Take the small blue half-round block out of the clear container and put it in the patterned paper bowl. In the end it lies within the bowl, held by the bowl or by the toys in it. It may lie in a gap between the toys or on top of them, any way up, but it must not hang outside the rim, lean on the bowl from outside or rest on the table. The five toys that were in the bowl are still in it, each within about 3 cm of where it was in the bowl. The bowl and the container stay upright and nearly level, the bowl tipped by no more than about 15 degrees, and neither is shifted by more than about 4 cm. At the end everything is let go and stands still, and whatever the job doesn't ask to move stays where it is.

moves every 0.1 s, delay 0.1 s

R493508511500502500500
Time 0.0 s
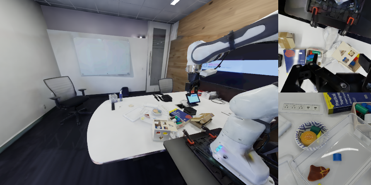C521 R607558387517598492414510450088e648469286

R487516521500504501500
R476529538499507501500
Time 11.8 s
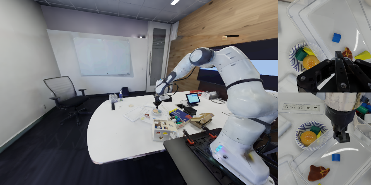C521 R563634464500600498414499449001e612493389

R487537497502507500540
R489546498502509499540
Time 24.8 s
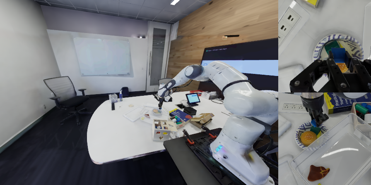C521 R583653491502600497446499416029e619518403

R498522507502496503490
R497520509502497503490
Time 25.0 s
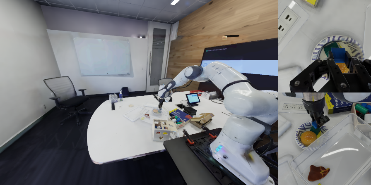C521 R583655490502600497447499415029e619519404

R497518510502497503490
R497517511502497503490
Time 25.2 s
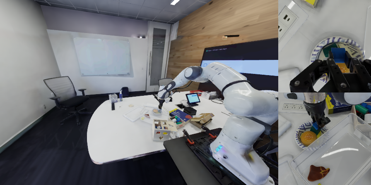C521 R583657490502600497448499415029e619521404

R497517512502497503490
R497516513502497503490
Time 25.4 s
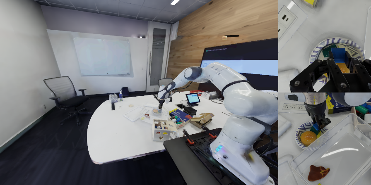C521 R583658489502600497449499414029e619522404

R497514513502498503490
R496511514503498503490
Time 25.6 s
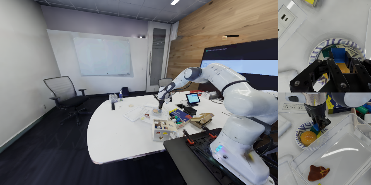C521 R583659489502600497449498414029e619522404

R496509513503499503490
R496508513502499502490
